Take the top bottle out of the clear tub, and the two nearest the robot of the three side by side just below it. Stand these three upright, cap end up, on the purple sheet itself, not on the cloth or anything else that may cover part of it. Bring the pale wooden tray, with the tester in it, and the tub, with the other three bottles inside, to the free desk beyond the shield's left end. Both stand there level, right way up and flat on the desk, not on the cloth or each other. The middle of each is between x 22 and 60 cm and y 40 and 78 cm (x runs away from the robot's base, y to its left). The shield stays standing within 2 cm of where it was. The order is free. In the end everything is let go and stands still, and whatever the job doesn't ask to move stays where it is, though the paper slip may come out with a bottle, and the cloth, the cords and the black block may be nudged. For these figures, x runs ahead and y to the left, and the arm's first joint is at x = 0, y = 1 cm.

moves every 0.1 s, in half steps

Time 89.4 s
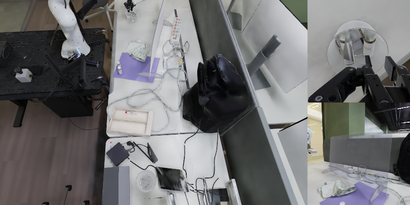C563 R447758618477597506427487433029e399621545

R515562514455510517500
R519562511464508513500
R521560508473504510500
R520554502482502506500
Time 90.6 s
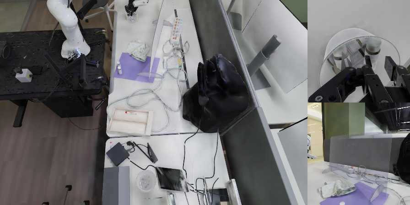C563 R445770619469595490426470440029e404633554

R508540498
R509536496
R511530497
R511526497
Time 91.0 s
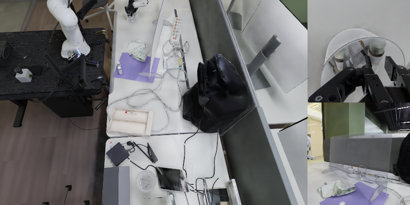C563 R445773618469595490426469440029e405634555

R513522498
R511518502
R509512505
R508506507
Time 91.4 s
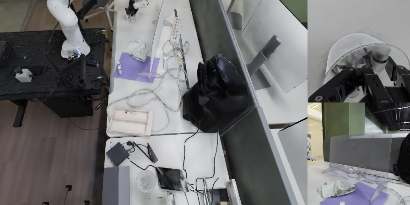C563 R446775618470595488426469440029e406636555

R506502506
R502498504
hold
hold
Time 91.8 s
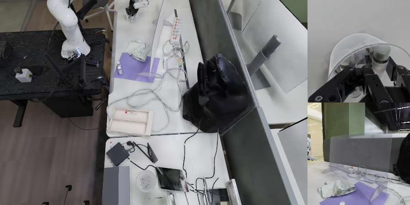C563 R447775618471595488426470440029e406636556

hold
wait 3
R498498499501500503471
R498498499501500503471
R499498497499500502474
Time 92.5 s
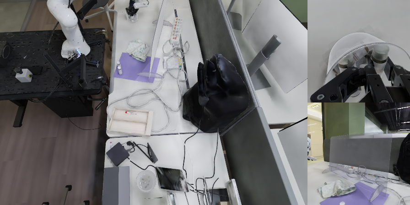C563 R447775619470595489426470440023e406636555

R499500497499500502477
R498500499499500502478
R498500499499500502477
R498500499
